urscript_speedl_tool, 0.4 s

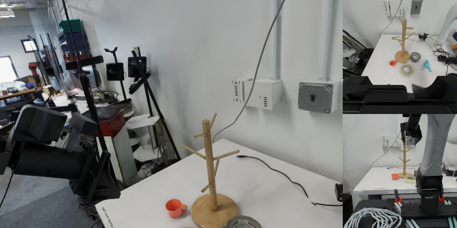R -189 295 394, 64 58 50, 62 0 -79, 65. Camera 578, -5 32 94, 99 15 0

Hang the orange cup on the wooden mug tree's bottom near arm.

speedl(in_tool([-0.005, -0.108, 0.248, 0.18, 0.06, -0.36]), a=5)
rq_move(92)
